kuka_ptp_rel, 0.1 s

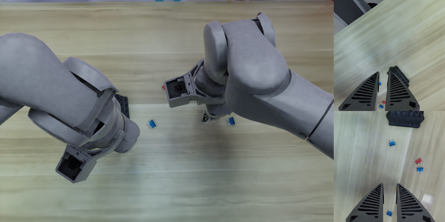R joints -2 -46 -96 -90 4 -40 76, 297 -224 52, -1 0 -100, 100 6 -1, 35. L joints -3 10 91 -63 33 -77 -59, 248 -26 100, 5 -5 -100, 66 75 0, 25. Base. Camera 114 -93 786, 26 -6 -96, -16 -99 2

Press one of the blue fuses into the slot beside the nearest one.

R: GRIP(36.0)
L: GRIP(24.1)
SET_base({forward 4.5, left 1.4, turn_left 0.11})
